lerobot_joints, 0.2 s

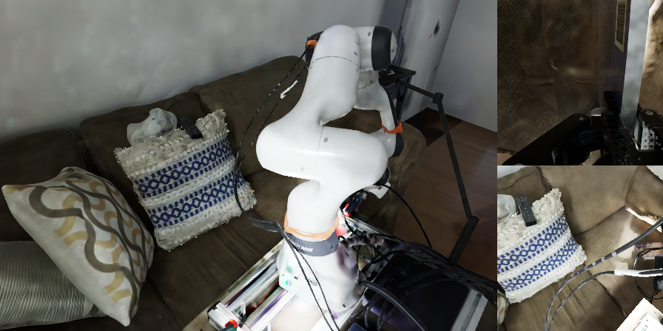R joints -63 54 -15 -117 148 133 -80, 583 160 311, 61 47 -64, 39 52 76, 12. Camera -522 -296 1158, 60 56 -57, 69 -73 0
{"j1.pos": -63.4, "j2.pos": 53.6, "j3.pos": -14.7, "j4.pos": -117.1, "j5.pos": 147.7, "j6.pos": 133.5, "j7.pos": -80.1, "grip.pos": 14}

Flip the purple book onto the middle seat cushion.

{"j1.pos": -59.7, "j2.pos": 44.9, "j3.pos": -13.5, "j4.pos": -122.7, "j5.pos": 143.3, "j6.pos": 141.1, "j7.pos": -78.6, "grip.pos": 0}
